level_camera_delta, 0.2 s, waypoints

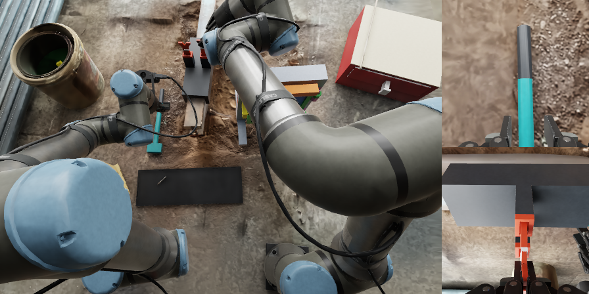R -85 618 530, -64 77 6, -8 1 -100, 6. L -282 804 380, -5 97 23, 100 6 -2, 36. Camera 831, -4 96 27, 100 4 0

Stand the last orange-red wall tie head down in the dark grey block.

R500509499500500500494 L500500500500500500501
